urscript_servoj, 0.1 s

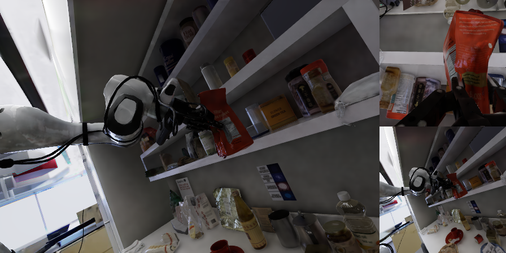R joints 20 -24 -38 -126 -17 154 -4, 582 -219 582, 73 -15 -67, 13 99 -8, 28. Camera 189 -666 543, 55 82 13, 79 -46 -41
servoj([0.3575, -0.4228, -0.6700, -2.2009, -0.3005, 2.6878, -0.0687])
rq_move(174)

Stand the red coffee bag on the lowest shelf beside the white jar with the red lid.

servoj([0.5543, -0.2696, -0.9154, -1.9769, -0.0789, 2.6373, -0.3310])
rq_move(254)
